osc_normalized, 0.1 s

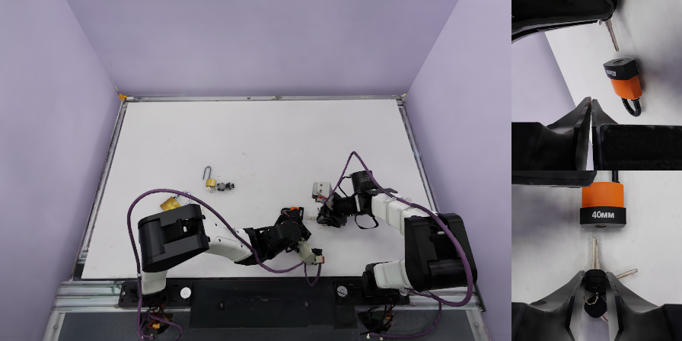R 221 -183 33, 14 74 -66, 98 -21 -2, 23. L 220 -104 65, 59 -63 -51, -35 36 -86, 0. Camera -156 7 953, 51 1 -86, 0 -100 -2

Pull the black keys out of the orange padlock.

[0.016, -0.023, -0.006, 0.018, -0.005, 0.006, 1.00, 0.018, 0.043, 0.005, -0.042, 0.030, 0.066, 0.09]
